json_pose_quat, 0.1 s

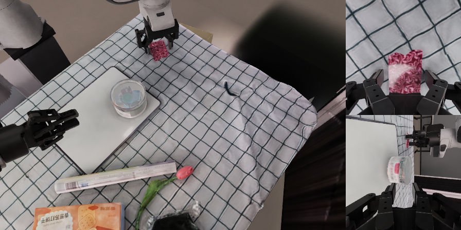R 456 153 105, 17 93 -33, 5 33 94, 30. L 398 527 11, 1 0 -100, -50 -86 -1, 70. Camera 808 142 621, -30 33 -90, 75 67 0
{"right": {"position": [0.456, 0.153, 0.105], "rotation": [0.052, 0.070, 0.813, 0.576], "gripper": 0.030}, "left": {"position": [0.398, 0.527, 0.011], "rotation": [0.003, -0.965, 0.260, -0.004], "gripper": 0.070}}

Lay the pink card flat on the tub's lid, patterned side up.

{"left": {"position": [0.398, 0.527, 0.012], "rotation": [0.003, -0.966, 0.257, -0.004], "gripper": 0.057}}
